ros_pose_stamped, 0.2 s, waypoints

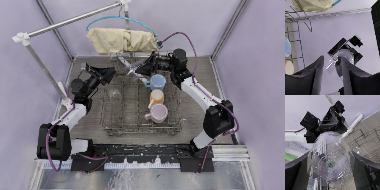R 332 12 373, 15 99 7, 81 -8 -58, 72. L 355 151 328, 77 -61 18, -18 7 98, 35. Camera -164 -9 970, 50 0 -87, -1 -100 -1
right_pose: {position: {x: 0.3315, y: 0.0116, z: 0.3727}, orientation: {x: -0.629, y: -0.266, z: -0.382, w: 0.622}}
right_gripper: {position: 0.0719}
left_pose: {position: {x: 0.3551, y: 0.1509, z: 0.3281}, orientation: {x: 0.585, y: 0.261, z: 0.353, w: 0.682}}
left_gripper: {position: 0.0350}

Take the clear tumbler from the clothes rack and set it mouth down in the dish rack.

right_pose: {position: {x: 0.3167, y: 0.0321, z: 0.3595}, orientation: {x: -0.662, y: -0.323, z: -0.382, w: 0.559}}
right_gripper: {position: 0.0547}
left_pose: {position: {x: 0.3557, y: 0.1777, z: 0.3257}, orientation: {x: 0.633, y: 0.219, z: 0.387, w: 0.634}}
left_gripper: {position: 0.0358}
